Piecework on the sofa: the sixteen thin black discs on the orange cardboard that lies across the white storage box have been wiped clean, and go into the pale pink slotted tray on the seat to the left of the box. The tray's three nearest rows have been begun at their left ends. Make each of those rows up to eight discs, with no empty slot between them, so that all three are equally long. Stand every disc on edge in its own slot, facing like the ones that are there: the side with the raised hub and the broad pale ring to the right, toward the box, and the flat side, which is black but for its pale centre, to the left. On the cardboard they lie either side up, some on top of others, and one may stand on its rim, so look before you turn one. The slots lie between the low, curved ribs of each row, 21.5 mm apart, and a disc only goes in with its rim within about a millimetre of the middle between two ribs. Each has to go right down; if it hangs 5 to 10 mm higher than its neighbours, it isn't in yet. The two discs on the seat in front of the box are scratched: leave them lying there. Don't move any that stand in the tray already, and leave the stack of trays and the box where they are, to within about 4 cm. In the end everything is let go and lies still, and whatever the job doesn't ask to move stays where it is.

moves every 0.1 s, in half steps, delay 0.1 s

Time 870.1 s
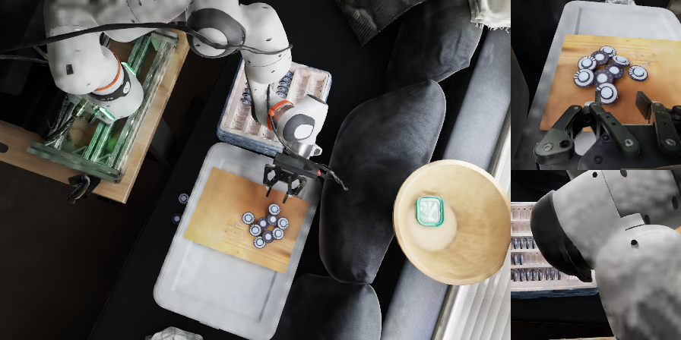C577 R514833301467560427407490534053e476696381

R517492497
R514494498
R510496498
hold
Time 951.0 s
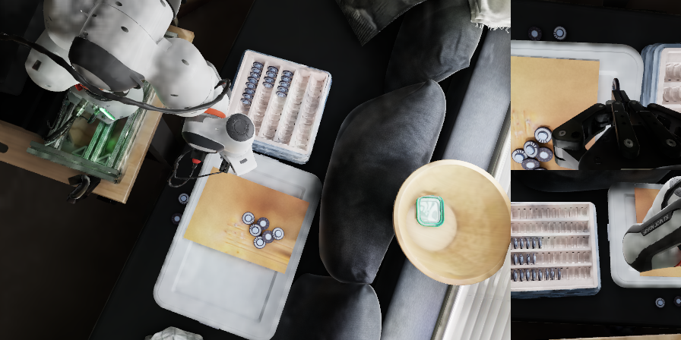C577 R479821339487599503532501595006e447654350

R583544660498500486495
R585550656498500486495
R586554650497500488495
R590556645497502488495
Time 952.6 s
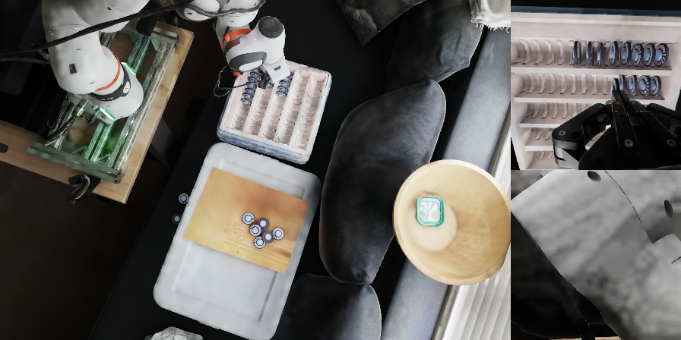C577 R508842407499600500529500596006e467676393

R512536497
R512528499
R511524501
R511522501
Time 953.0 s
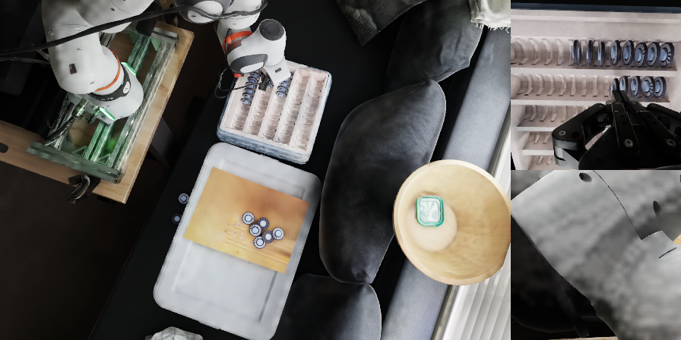C577 R508844406499600500530500596006e468678394

R509522500
R509522500
R506518501
R504510500
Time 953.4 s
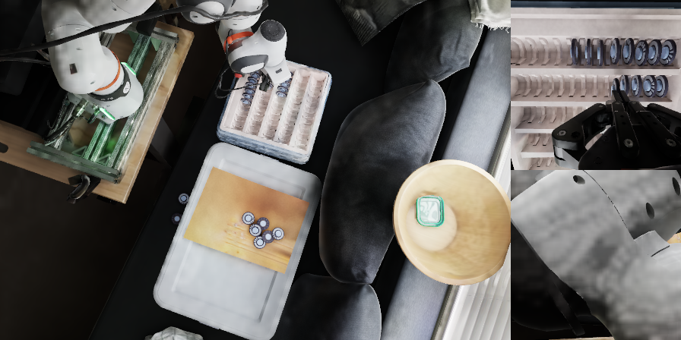C577 R509846406499600500531501595006e468680394

R504504500
hold
R501494498
R499494497
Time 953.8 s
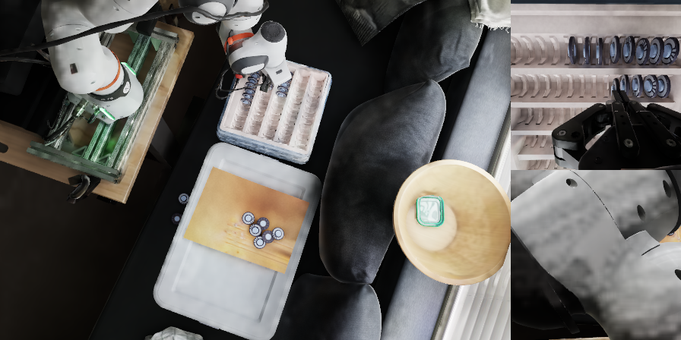C577 R510848406500600500531501595006e469681395

R498494499
R498494499
R496494498
R496494498
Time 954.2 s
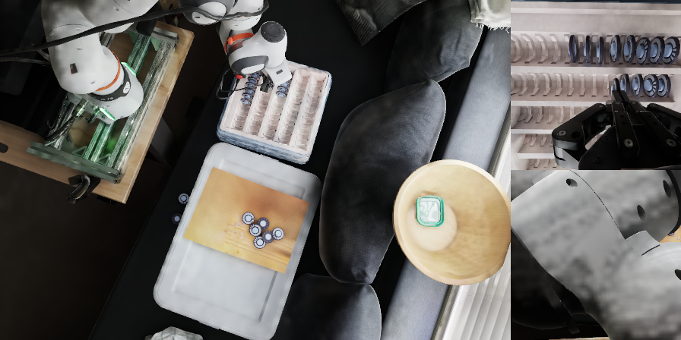C577 R510847406500600500530500595006e469681395

R496496498
R496496498
R496496498
R496496500
R496496498
R498496499
R498496499
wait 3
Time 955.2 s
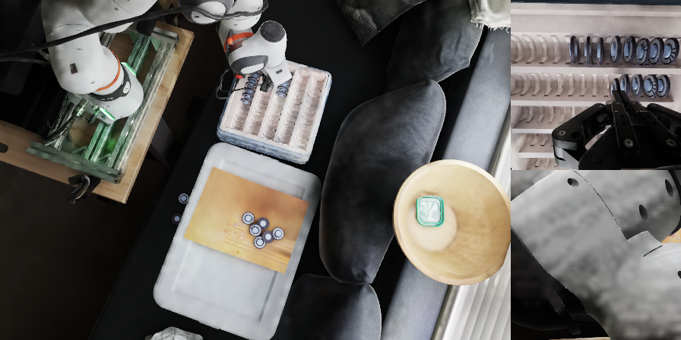C577 R510847406500600500530500595006e469681395

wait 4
R498506504
R496512505
R496512505
R498512504
R498512504
R500510504
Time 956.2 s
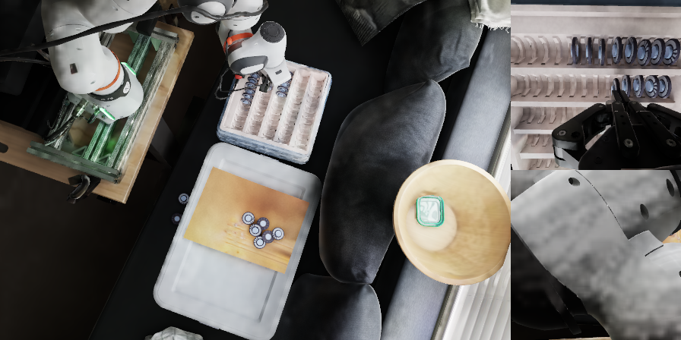C577 R509847406499600500531501595006e469681395

R500510504
R500510504
R500510504
R500510504
R502508505
R503506504
R505504503
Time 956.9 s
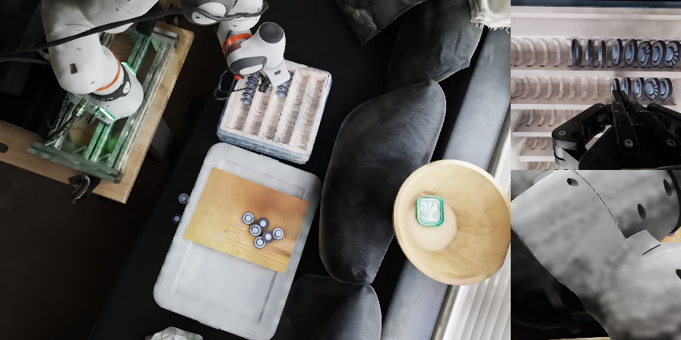C577 R508848406499600500530500595006e469681395

R505502503
R505500503
R504500502
hold
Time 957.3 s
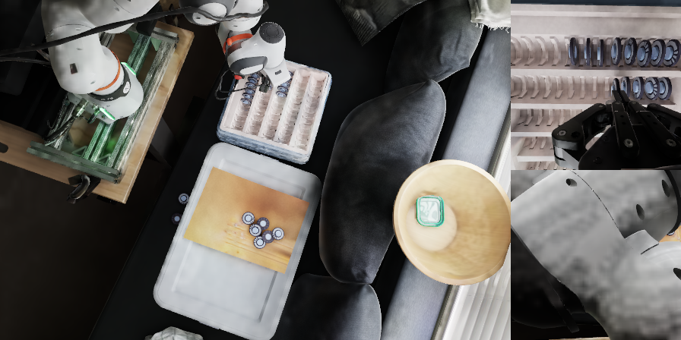C577 R509848406500600500530500595006e469682395

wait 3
R498504499
R498508499
R498508499
R499506497
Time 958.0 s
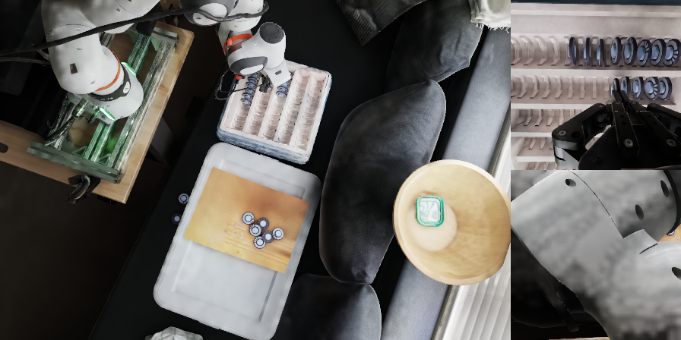C577 R509849406500600500530500595006e469682395

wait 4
R503502499
R503506499
R501510498
R501512498499500502495
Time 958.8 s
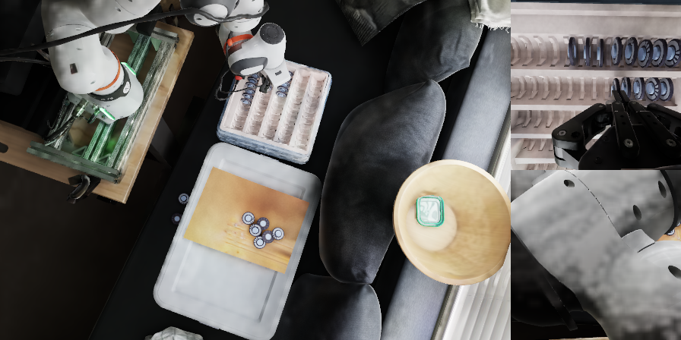C577 R509850406500600500530500595006e470683395

R501514498
R501514498
R501514498
R501514498
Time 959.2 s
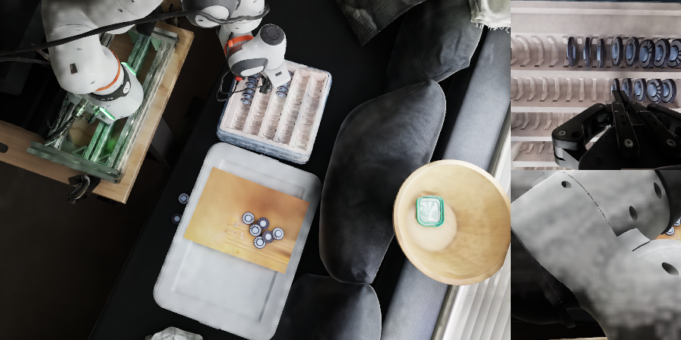C577 R509851406499600500530500595006e470685395

R501516498
R501518498
R501514498
R501510498
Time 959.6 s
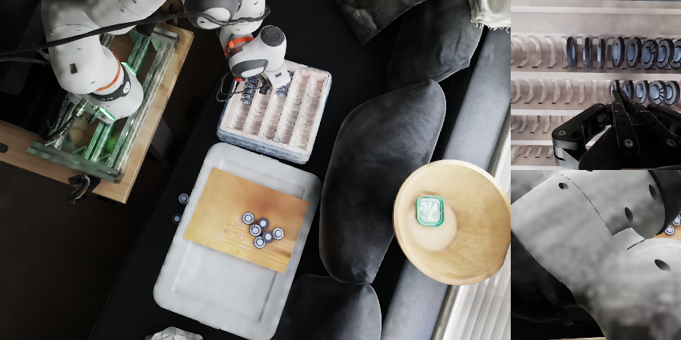C577 R509854406499600500530501595006e471686395

R503506499
R503504499
R503504499
R503504499
R503504499
R503504499
R503504499499500502514
R503504499499500502506
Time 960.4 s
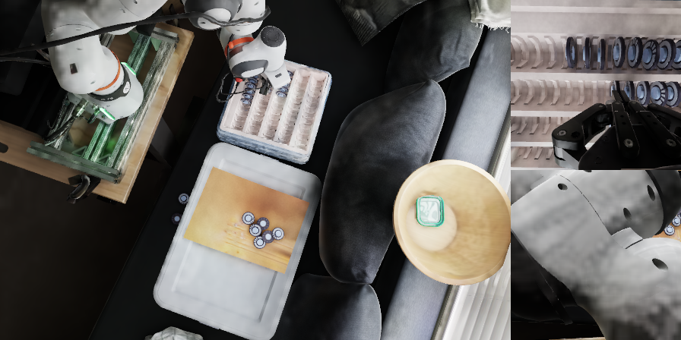C577 R509854406499600500530501595006e471687395

R503504499499500502505
R501504498
R497500496
R495498497
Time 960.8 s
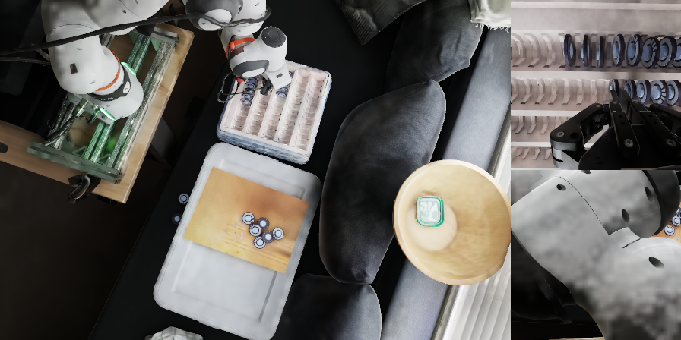C577 R510855407499600500530501595011e471688395

R495498497
R495498497
R495498497
R495496497
R496496498
R496488498
R496480498
R495460496
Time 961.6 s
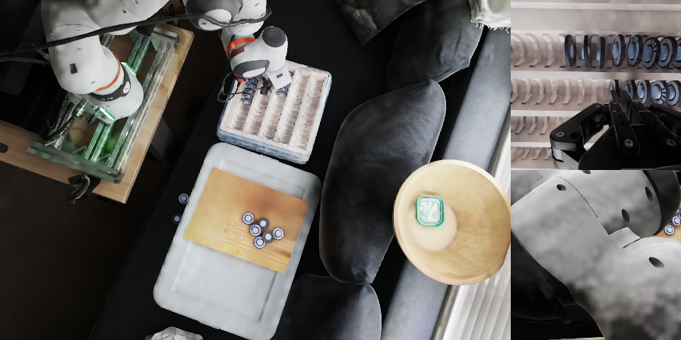C577 R510855406498600499530501595011e471687395

R496442494500502500500
R498424468502516496500
R498412444503528493500
R496414401508550488500
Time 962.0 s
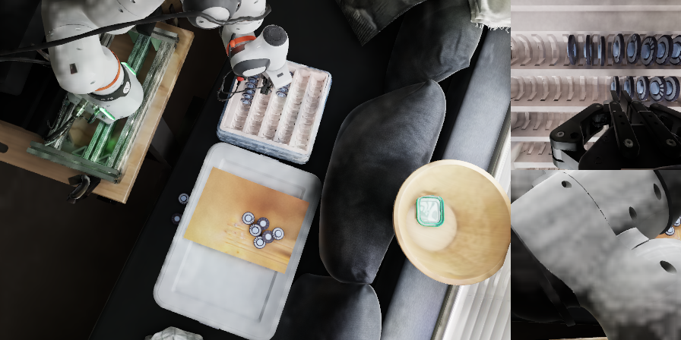C577 R510851405498600499533501594011e470684393

R495418371510568483500
R492430345516582481540
R488438335518592480540
R490440336523594480540
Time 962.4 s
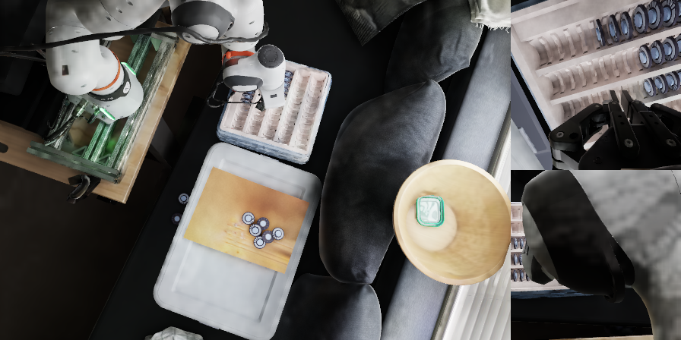C577 R510842380506600503566494575023e468676375

R494440340523594480530
R500438347525592481520
R503436351527592482511
R505436354528590483500
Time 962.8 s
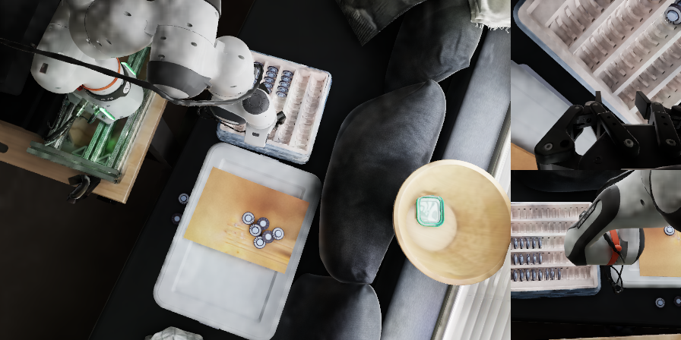C577 R509838357515599509590483541052e463674349

R506436352530590483500
R505438350532588484500
R505442350535588488500
R510446350538586489500
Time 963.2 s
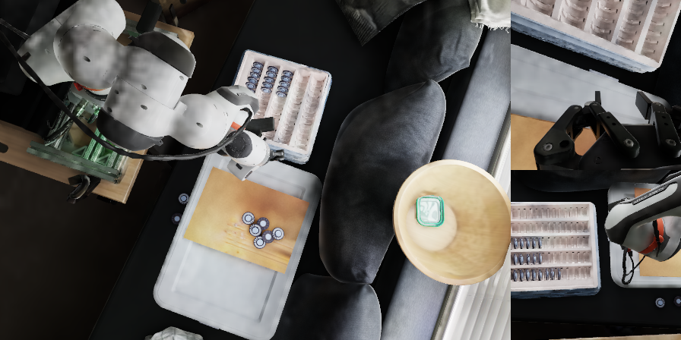C577 R509831332526595514596474494053e446673324

R516450346540586490500
R521458346544586492500
R524468347546584491500
R525486350548584492500
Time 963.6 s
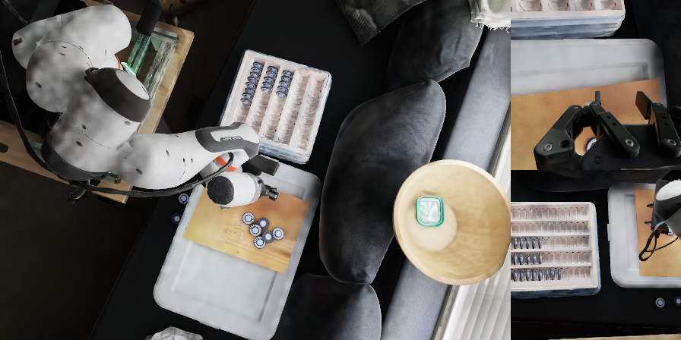C577 R507824307536591518583477450053e426673310

R527498351550584493500e442558450
R530516359551580496500e465570457
R533526365549576495500
R537536391540560495500
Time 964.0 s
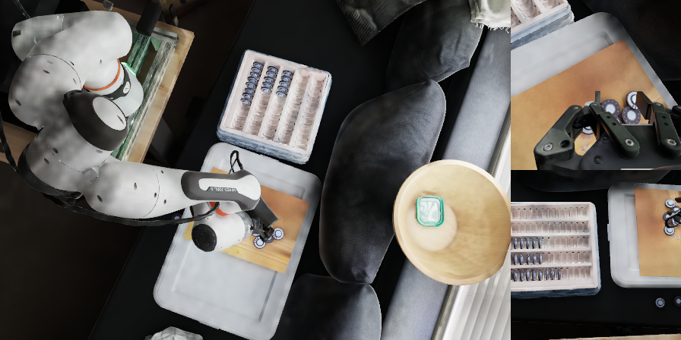C577 R507823284546586523556493417053e416679303

R531546413532548498500
R527546449521532499500
R525540475511520501500
R521526492506510501500
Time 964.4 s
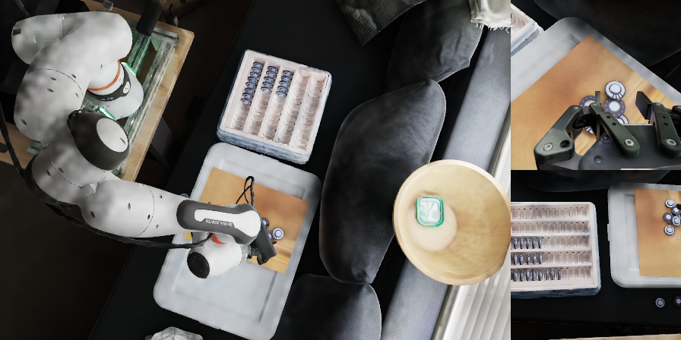C577 R510828272553581525537505407053e414689299

R518512500501504503500
R514502498
R512498494
R508496493
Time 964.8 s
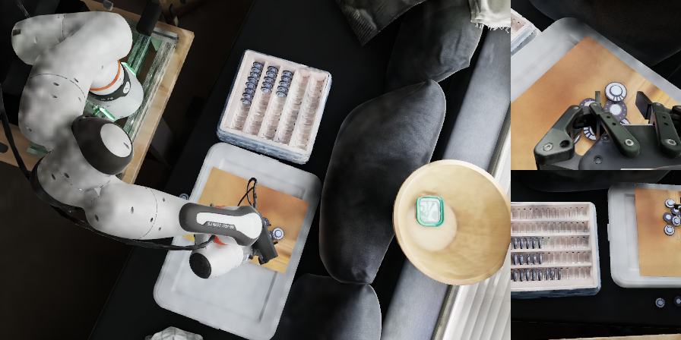C577 R511831273554580526536506407053e415692298

R506498492
R505498494
R505498494
R503500495
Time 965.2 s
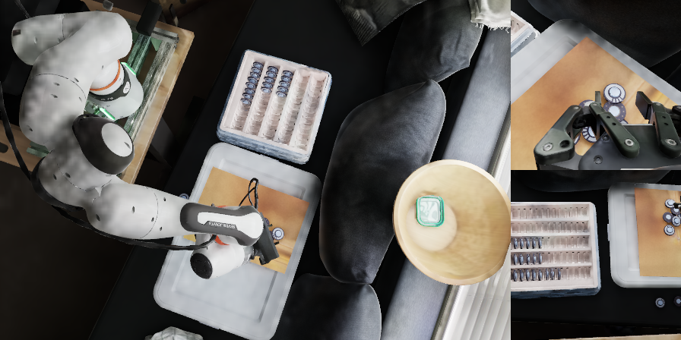C577 R512830273554580526535506406053e415692298

R498500495
R495502496
R493500497
R494500499
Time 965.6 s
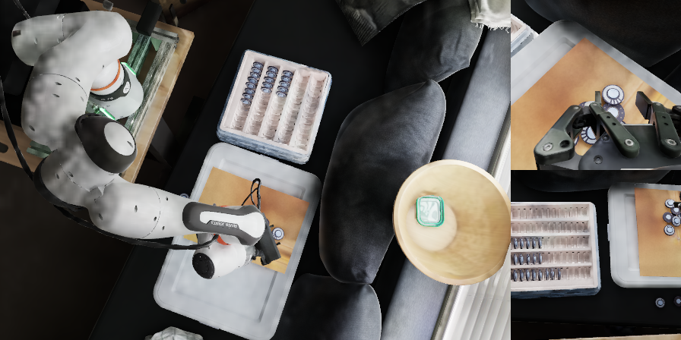C577 R513830272554581525534507406053e416692298

R496498500
R496498503
R498498504
R498498504
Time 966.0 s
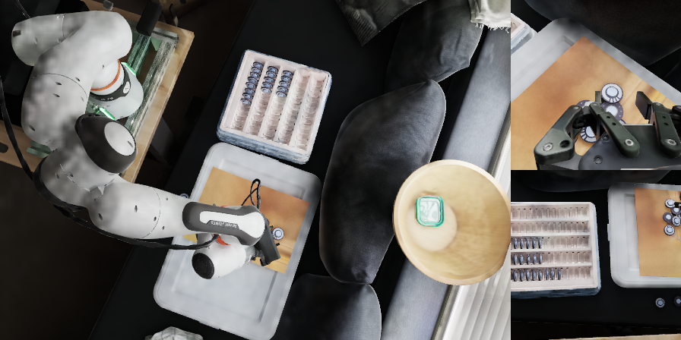C577 R513830272553581525534506406053e416692298

R498498504
R497498505
R496500505
R496500503
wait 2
